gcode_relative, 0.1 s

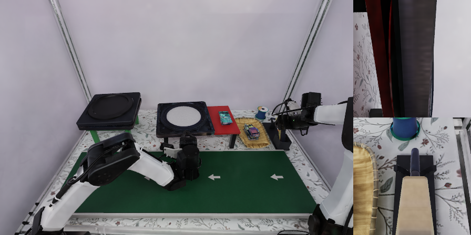R 478 -491 107, 69 0 -72, -1 -100 -1, 64. L 364 -20 136, 100 7 1, -1 -2 100, 41. Camera -200 -4 667, 80 3 -60, 2 -100 -2

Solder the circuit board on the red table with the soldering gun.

T1 G91 G1 X1.8 Y-0.1 Z-2.3 A0.0 B0.0 C0.0 S63.4
T2 G91 G1 X0.0 Y0.0 Z0.0 A0.0 B0.0 C0.0 S42.1
